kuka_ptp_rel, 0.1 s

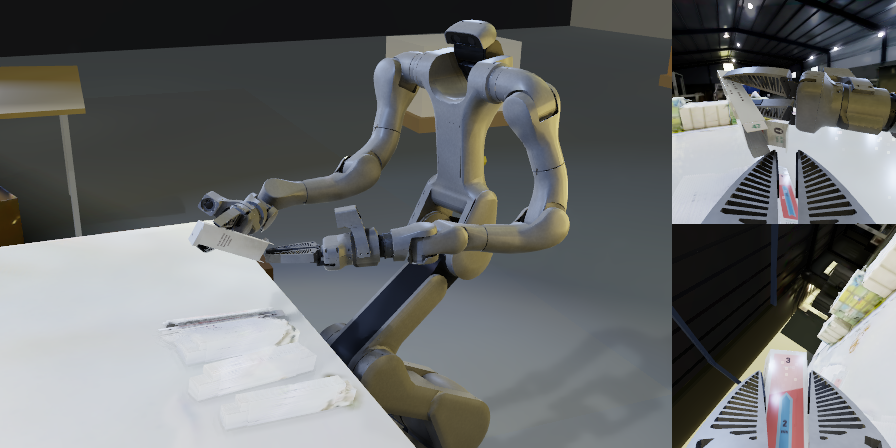R joints -60 11 10 -70 36 -36 36, 498 49 241, 71 68 18, 48 -29 -82, 54. L joints 97 15 6 -116 -8 14 -23, 350 47 160, 83 -56 -9, -56 -83 -6, 21. Base. Camera 1161 1427 816, -55 -76 -34, -81 58 0

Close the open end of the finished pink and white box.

R: GRIP(49.7)
L: PTP_REL {A1 1.44, A2 -0.37, A3 -0.51, A4 -5.20, A5 0.00, A6 4.14, A7 1.31}
L: GRIP(19.8)
